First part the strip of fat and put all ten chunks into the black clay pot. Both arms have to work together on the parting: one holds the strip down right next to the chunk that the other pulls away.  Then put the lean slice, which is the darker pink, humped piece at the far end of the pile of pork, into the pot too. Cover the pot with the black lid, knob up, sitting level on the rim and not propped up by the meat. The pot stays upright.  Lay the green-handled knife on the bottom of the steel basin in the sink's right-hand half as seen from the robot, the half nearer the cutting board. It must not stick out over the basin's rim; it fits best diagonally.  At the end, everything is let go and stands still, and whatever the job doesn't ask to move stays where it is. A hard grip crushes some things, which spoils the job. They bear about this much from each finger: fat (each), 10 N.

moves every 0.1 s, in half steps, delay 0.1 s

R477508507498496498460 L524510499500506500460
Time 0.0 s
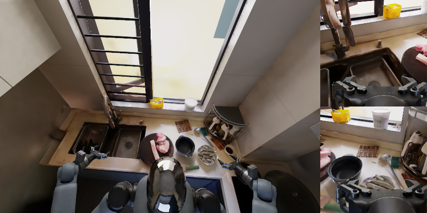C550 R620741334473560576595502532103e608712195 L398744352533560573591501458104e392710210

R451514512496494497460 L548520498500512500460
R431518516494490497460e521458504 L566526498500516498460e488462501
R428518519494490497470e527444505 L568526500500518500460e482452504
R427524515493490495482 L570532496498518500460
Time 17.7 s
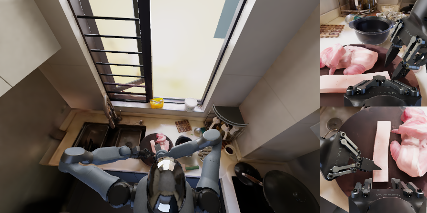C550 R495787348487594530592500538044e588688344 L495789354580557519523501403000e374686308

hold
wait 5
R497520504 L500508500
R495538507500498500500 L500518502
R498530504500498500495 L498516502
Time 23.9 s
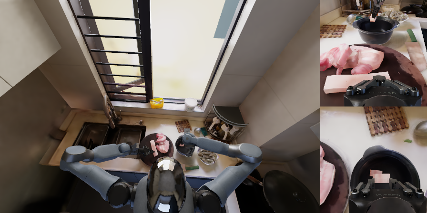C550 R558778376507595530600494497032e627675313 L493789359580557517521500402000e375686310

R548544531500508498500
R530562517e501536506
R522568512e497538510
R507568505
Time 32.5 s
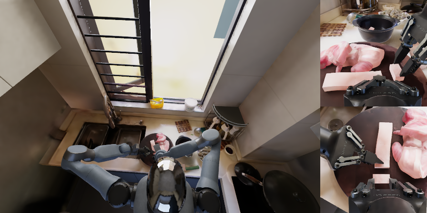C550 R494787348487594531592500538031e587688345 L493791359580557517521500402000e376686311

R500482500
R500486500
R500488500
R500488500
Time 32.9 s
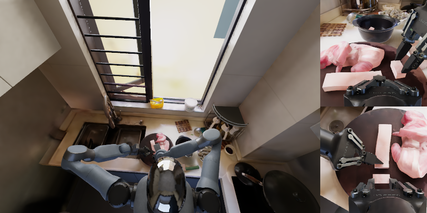C550 R494784348487594531592501538031e588686345 L493791359580557517521500402000e376686311

R500486500
R500488500
R498492502
hold
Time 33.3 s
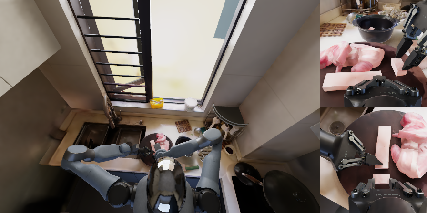C550 R494782348487594531592501538032e588685344 L493791359580557517521500402000e376686311

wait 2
R517480504498506500500 L498486502500504500500
R535464506496512502500 L498474504
R551470520497514504500 L497476512
R559488523497512504500 L499486510502502498500
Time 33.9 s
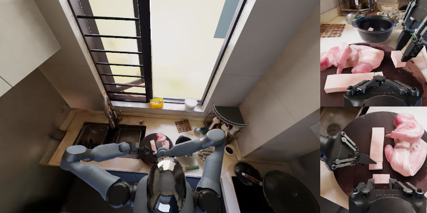C550 R498778349487595530594502533032e594683342 L492789360580557516519500402000e376686311

R566498526496514502500 L497494510
R566500526496514502500 L496494515
R566500528496512502500 L498494514
R566500528496512502500 L498494514
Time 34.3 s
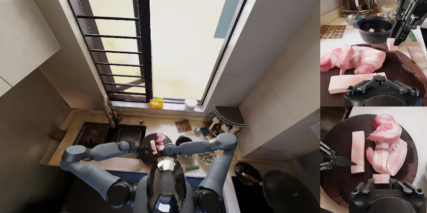C550 R511777355488595529597505524032e607682334 L492788361581557515518500402000e376685311

R566500528496514502500 L497498512
R566502530496514502500 L499500510500502500500
R566502530496514502500 L501502508
R566502530496514502500 L501504506
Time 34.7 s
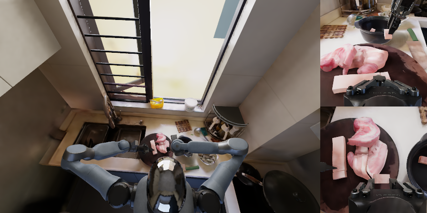C550 R524777360488596527599508515032e618681324 L491789363581557515517501402000e376685312

R566500530497514504500
R568500530497514504500e542512451
R568500530496514502500e537514453
R564502531498514502500
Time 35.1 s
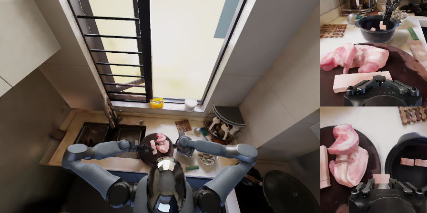C550 R537777366489596526599510506032e627682315 L491789364581557514517500401000e377685312

R562506533498516502500
R566510532496516502500
R558528527496512502500
R549546524496510502500
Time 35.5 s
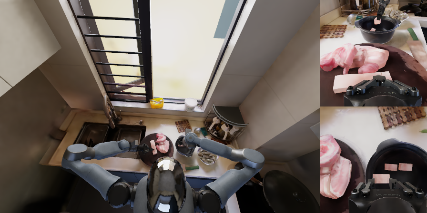C550 R550778373489596525599512496032e632684308 L491789364581557514517501401000e377685312

R528564515496506500500
R515570510
R502572504
R500568504
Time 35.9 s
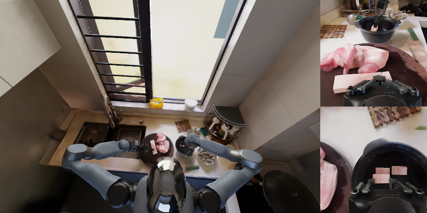C550 R554790376489596524599513493032e632687308 L491789364581557514517500401000e377685312

R500542502500500500513
R502518500500500500513
R500486500500500500510
R502464498
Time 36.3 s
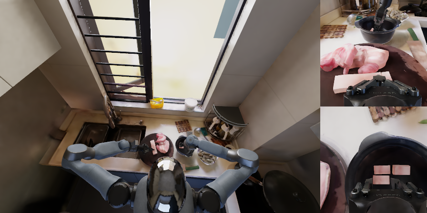C550 R554797376489597524599513493042e631690310 L491789364581557514517501401000e377685312

R502450498
R500452498
R500458498e505474489
R500466498e505478491
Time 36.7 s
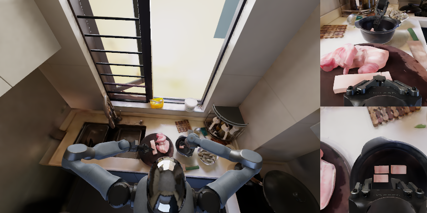C550 R555788375489597524599513493044e632687308 L491789364581557514517501401000e377685312

R502478498
R502484498
R500484500
R500484500
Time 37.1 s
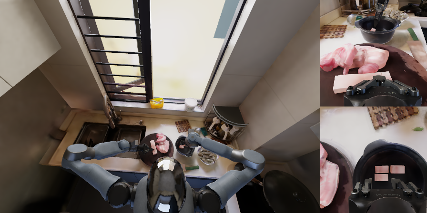C550 R555784375489597524599513493044e633684307 L491789364581557514517501401000e377685312

R500488498
R500488498
R500488500
R500488500
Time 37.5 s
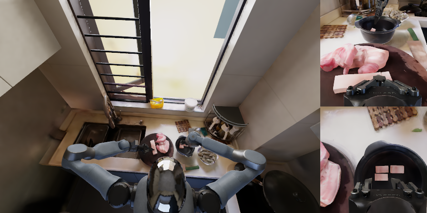C550 R555781375489597524599513493044e633683306 L491789364581557514517501401000e377685312

R502490500
R500494500
hold
hold
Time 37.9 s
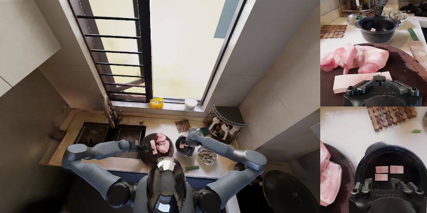C550 R555780375489597524599513493044e633683306 L491789364581557514517501401000e377685312

hold
R475498493502496500500
R450498486504492498500
R429498480504488498500
R427500479504486498500
R427500479504486498500
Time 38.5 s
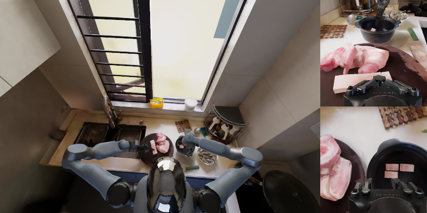C550 R546779372489596525599511498044e630682311 L491789364581557514517501401000e377685312

R427500479504486498500
R427498481504486498500
R427498481504488498500
R427500481503488496500
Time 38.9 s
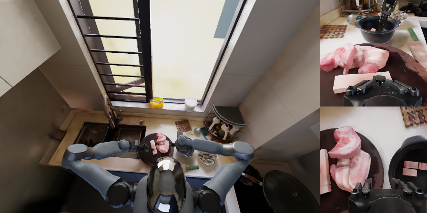C550 R531779368489596527599509508044e622683321 L491789364581557514517501401000e377685312

R427500479503486496500e451518548
R427500479504484498500e451520546
R425500479504484498500
R427500479504486498500
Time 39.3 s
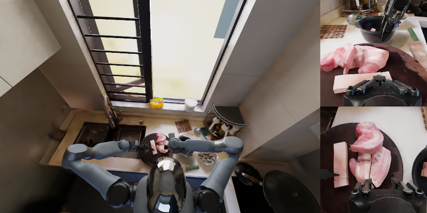C550 R517779364489595528598506518044e612684331 L491789364581557514517501401000e377685312

R427500481504486498500
R429500482503486496500
R430500484504486498500
R457500491504492500500
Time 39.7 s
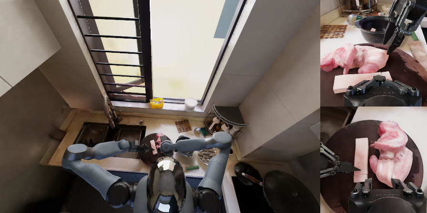C550 R503778360488595530596503528044e600685339 L491789364581557514517501401000e377685312

R467510494504494498500
R465518492502492498500
R462522488502492498500
R477514497e471498512
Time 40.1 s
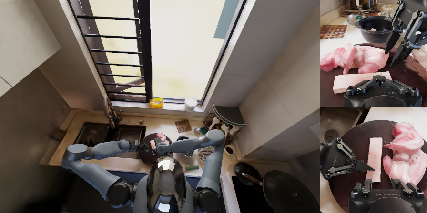C550 R495780358488594531594501534044e591686343 L491789364581557514517501401000e377685312

R485518496e479500509
R494520501
R494522499
R494518499
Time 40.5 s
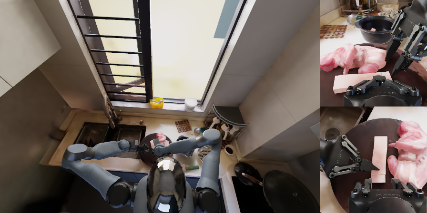C550 R492783357488594531594500535044e587687345 L491789364581557514517501401000e377685312

R494514499
R496512500
R496512500
R496514498
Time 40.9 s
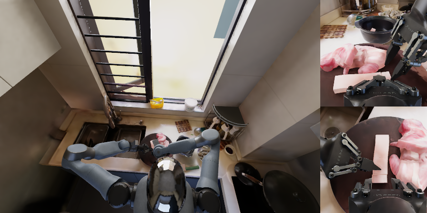C550 R491786357488594531594500535044e586689345 L491789364581557514517501401000e377685312

R496514498
R496508498
R498504500
hold
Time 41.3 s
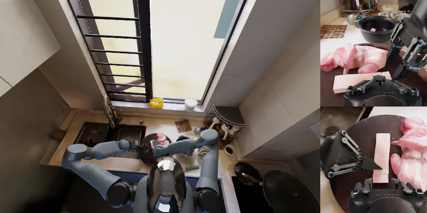C550 R491787357488594531594500535044e585690345 L491789364581557514517501401000e377685313

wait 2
R498520500 L502510498
R496540500 L502520496
R500532498498500498495 L500516496
R500510500498500500495 L498508498
R498498502500500500494 L498504498
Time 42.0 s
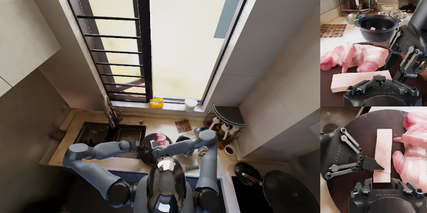C550 R490793357488594531594501535042e584693346 L492791363581557515517501402000e377686314

R500498502500500500494
R500498502500500500494
R500498502500500500494
R500498500500500500494
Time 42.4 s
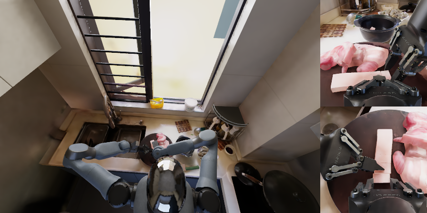C550 R490793357488594531594501535035e584693346 L492791363581557515517501401000e377686314

R500500500500500500495
hold
hold
hold
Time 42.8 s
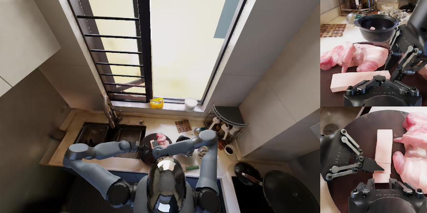C550 R490793357488594531594501535031e584692346 L492791363581557514517501401000e377686314

hold
R505496487
R507494473
R507480473
R504472481
R503468492e502474500
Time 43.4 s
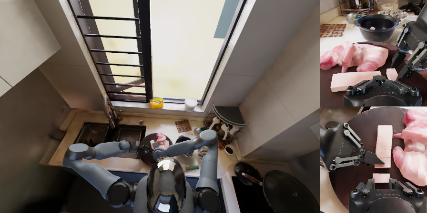C550 R491790353488594531594500535031e585691346 L492791363581557514517501401000e377686314

R501480494e500480500
R502484498
R502486498
R500484500
